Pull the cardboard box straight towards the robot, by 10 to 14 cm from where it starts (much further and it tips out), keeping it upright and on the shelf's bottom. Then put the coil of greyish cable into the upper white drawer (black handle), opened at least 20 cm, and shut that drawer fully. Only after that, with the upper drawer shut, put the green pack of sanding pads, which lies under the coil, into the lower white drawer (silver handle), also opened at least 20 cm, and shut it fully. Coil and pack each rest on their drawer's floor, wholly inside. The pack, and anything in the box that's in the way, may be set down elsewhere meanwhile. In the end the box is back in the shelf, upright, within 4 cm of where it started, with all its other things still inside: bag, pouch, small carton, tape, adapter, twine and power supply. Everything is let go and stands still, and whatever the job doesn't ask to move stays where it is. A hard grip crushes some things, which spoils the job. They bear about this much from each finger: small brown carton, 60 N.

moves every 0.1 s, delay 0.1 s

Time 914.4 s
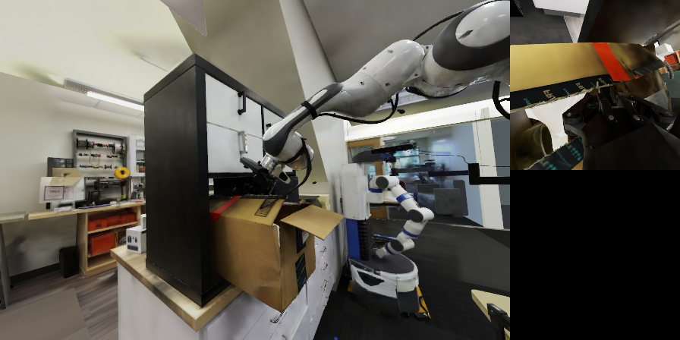C498 R487534405441581506453460578023e611446332

R537472495505497492500
R542473497507494489511
R546474499508492486511
R550475500509490483524
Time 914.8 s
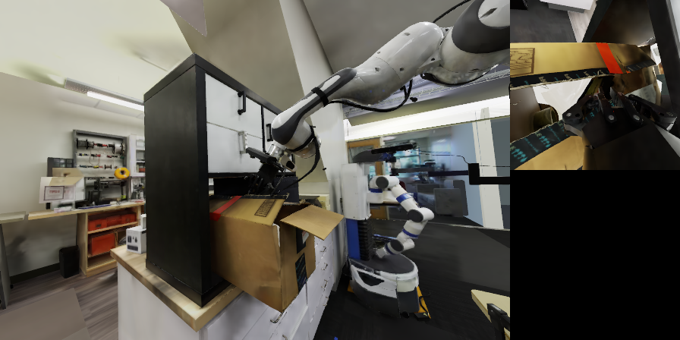C498 R495525405446584507447460575029e617441328

R552475502510490482514
R539482501508493486513
R526490499506496491500
R515497498504498495500
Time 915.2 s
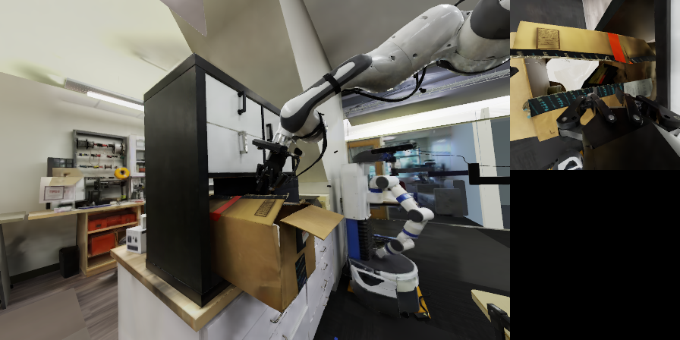C498 R506518406456590508436463567048e623437325

R510502498503499496500
R509503499503499496500
R508501500504499496500
R507499500503499497500
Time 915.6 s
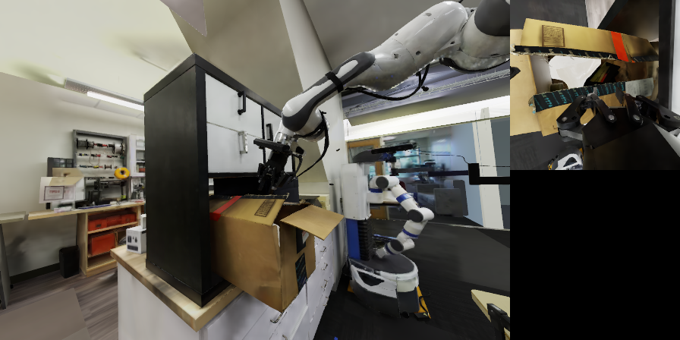C498 R508519405458590509434463566048e624437324

R505497499
R503497499
R503498499
hold
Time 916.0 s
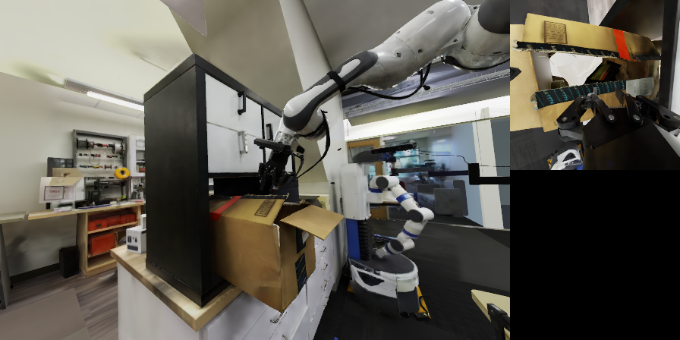C498 R509518405460591510433463564048e624436323

hold
hold
hold
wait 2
R496501501495501505488
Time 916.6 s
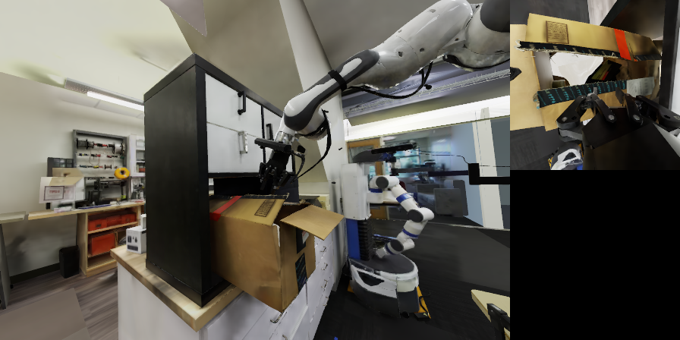C498 R510518405460591510433463565048e625436323

R494502501489501510488
R492502501484501515477
R492503504482500518488
R491504506482500519477
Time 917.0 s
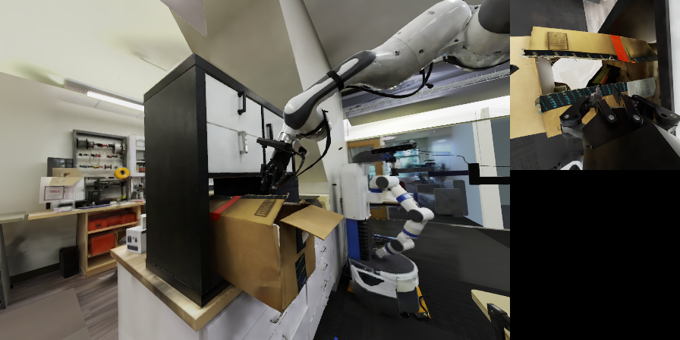C498 R509518404453588502437465570030e625436324

R487505506482500519488
R484506506482500520477
R482505506482500520488
R484504508488500515490
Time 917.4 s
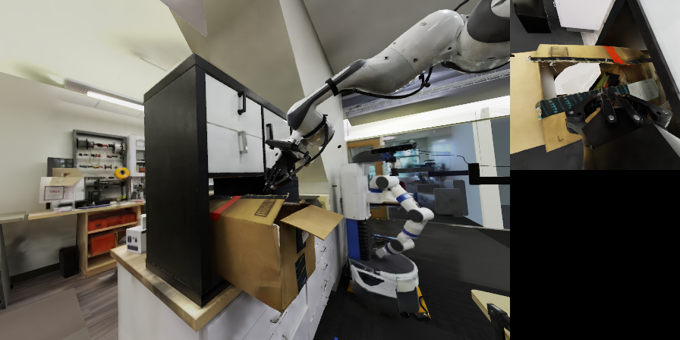C498 R509519404439578486444469577006e626437327

R485502509494500510500
R484499509497500507500
R483496507499500507500
R484496507499500506500
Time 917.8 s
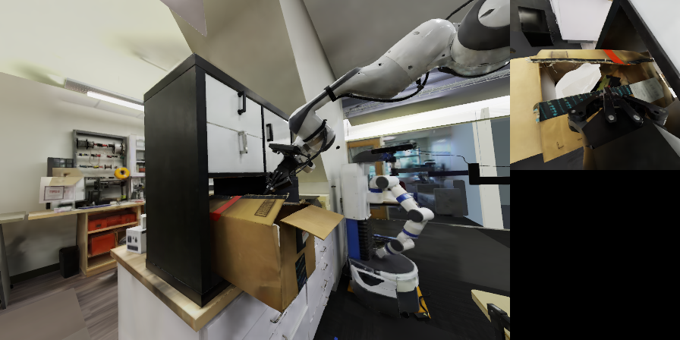C498 R509520404434573481446472579001e626438329

R486496509499500506500
R489498510500500505500
R492501509500500503500
R495502506
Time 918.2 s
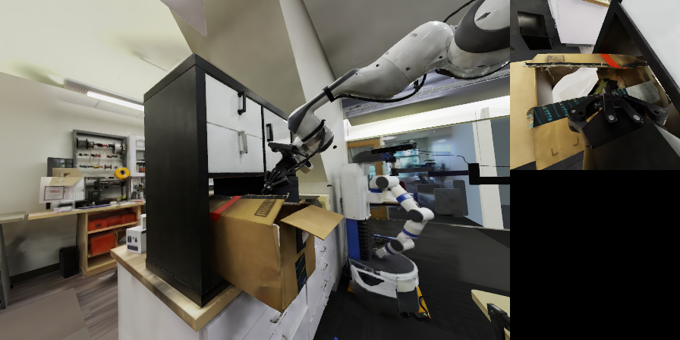C498 R506519405431570481447470579001e625438330

R497501502
R498499499
R500498498
R502498498
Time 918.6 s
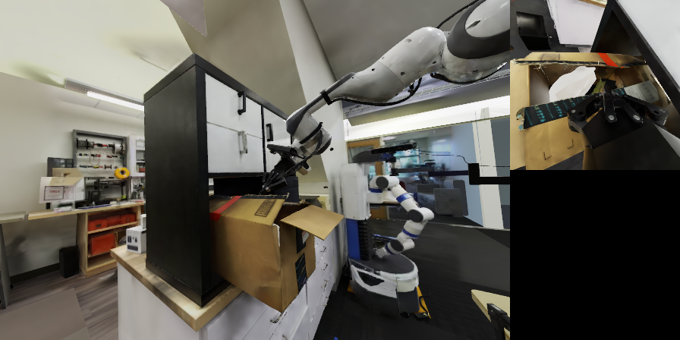C498 R505520406430569481448469579001e624439332

R502499498
R503499498
R503499498
R503499498
R503499498
R503499498
R493504495504494499500
R483509491509488497500
R474514489512484496500
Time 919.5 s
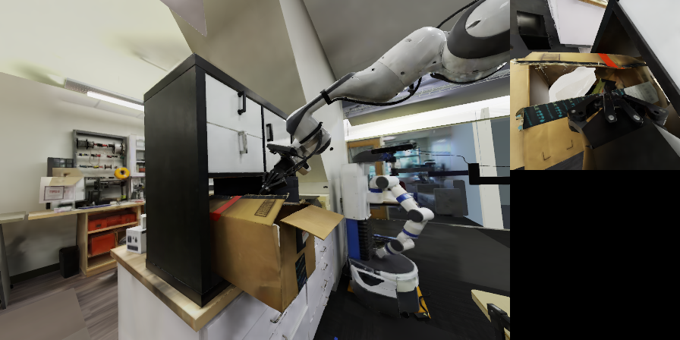C498 R504519406430569480446468578001e623440332

R467520491513482494500
R466527495512484494500
R467532500510487494500
R470535503508491494500
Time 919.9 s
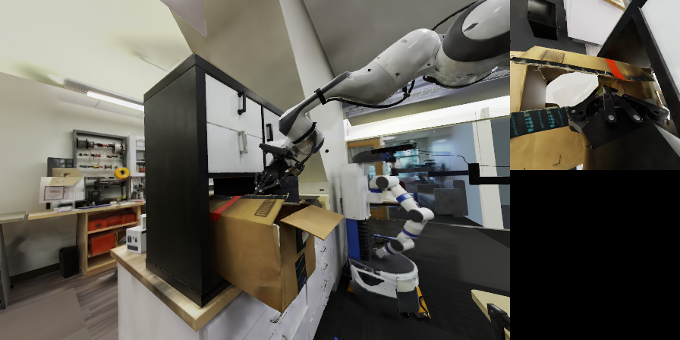C498 R497522400436573477434462565001e619442333

R471535505507493495500
R472533505506496496500
R472531505506497497500
R474530505505498497500
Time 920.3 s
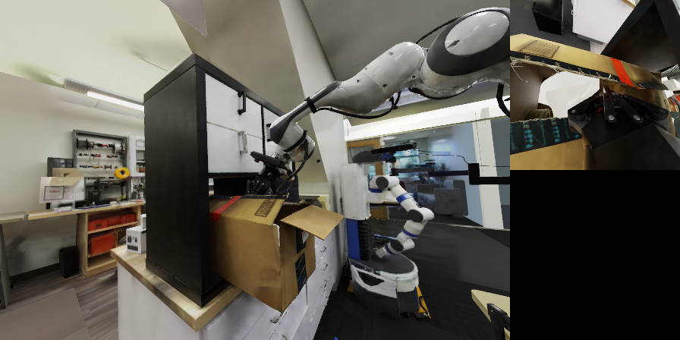C498 R490531399439576476429462559001e613447336

R475528505505499497500
R477527506504499497500
R478526506504499498500
R480524506504500498500
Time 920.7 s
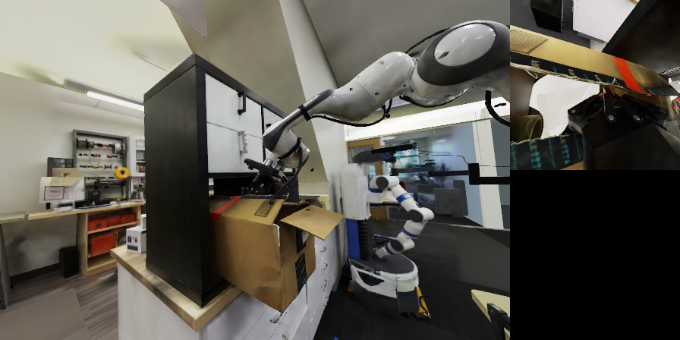C498 R485536398440576477428461558001e609450338

R482523506503500498500
R483522505503500498500
R483521504503500498500
R484519504503500498500
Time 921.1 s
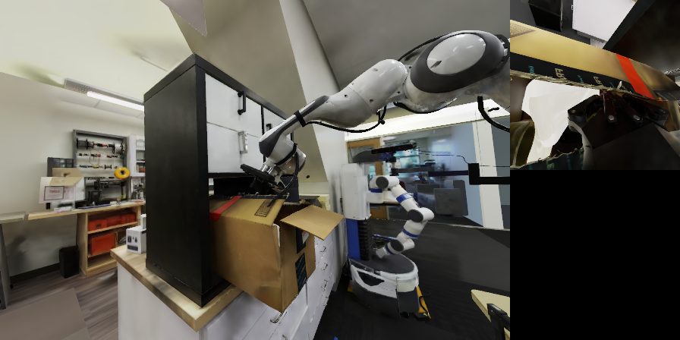C498 R481542397440577477428461558001e606454339

R484518504503500498500
R487515504503500498500
R488514505503500498500
R488514504503500498500
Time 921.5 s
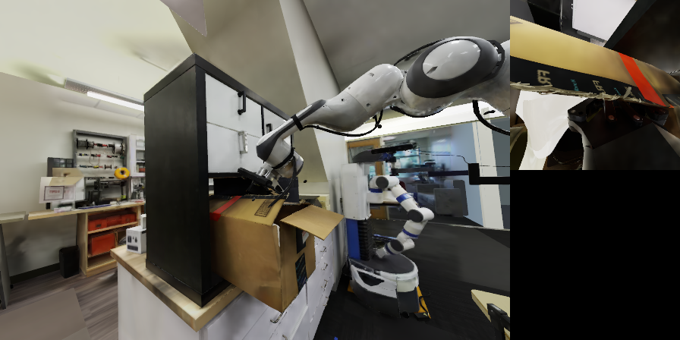C498 R479545397440577477428461558001e604456340

R489513505503500498500
R488514504503500498500
R488515504503500498500
R489514504503500498500
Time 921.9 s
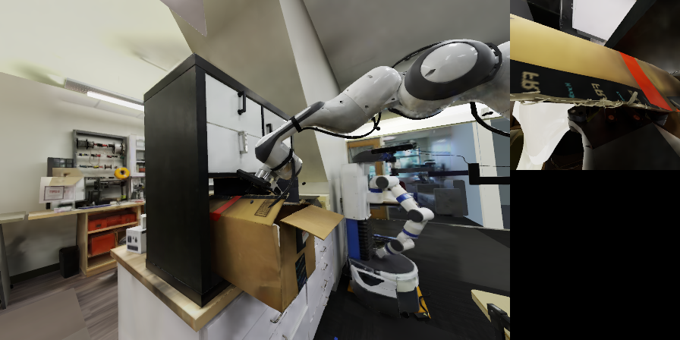C498 R478546396440577477428461558001e603457340

R490512504503500498500
R492511505503500498500
R492509505503500498500
R494508504
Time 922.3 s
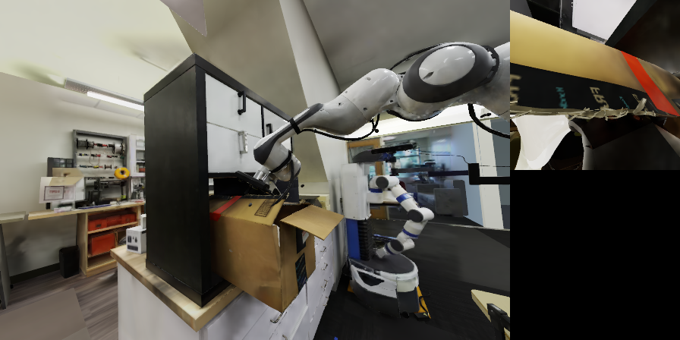C498 R477548397440577478428461557001e602458340

R495506503
R497503502
hold
hold
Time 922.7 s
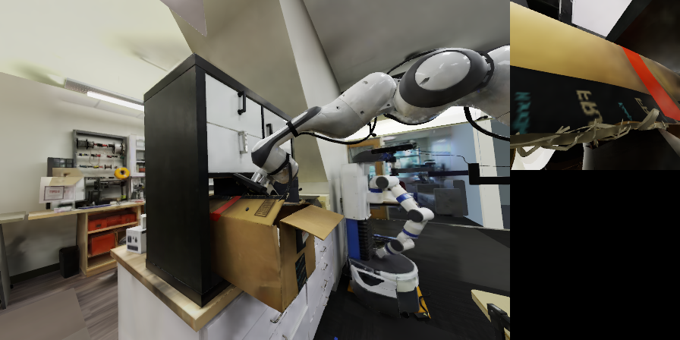C498 R475550398441578479427460556001e601460341

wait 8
R504500497
R506500495
R509498494498500499500
R512497492497501498500
R515494491496502497500
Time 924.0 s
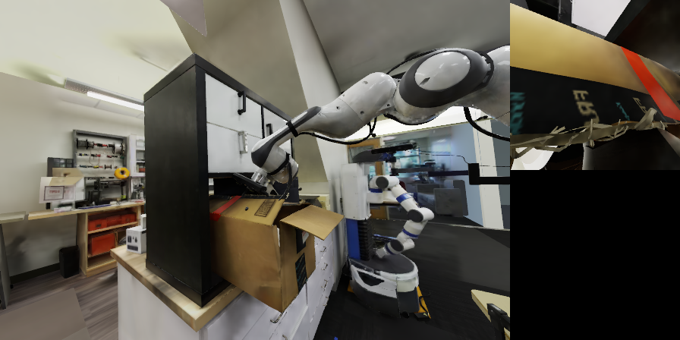C498 R475549398441578479428461557001e601460341

R517491490495502496500
R520488490495502496500
R522486490495502495500
R525484490496502496500
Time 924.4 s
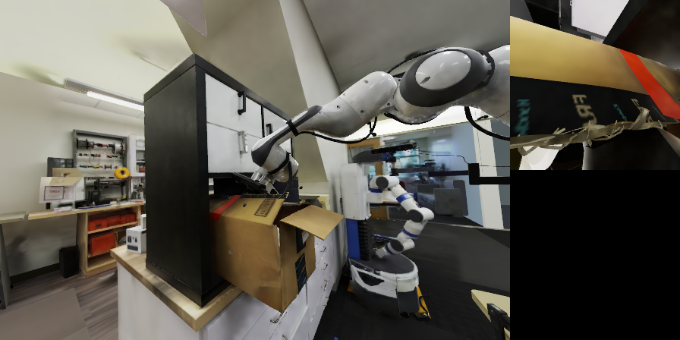C498 R475549397442579478428464560001e601460341

R527484491496501496500
R530484490497501497500
R532483490498501497500
R533484490
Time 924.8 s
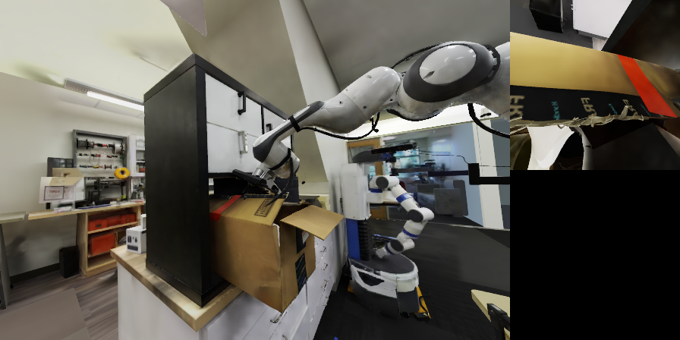C498 R478546395444579476429469562001e603457340

R534483489
R536484489
R537484488
R538485487
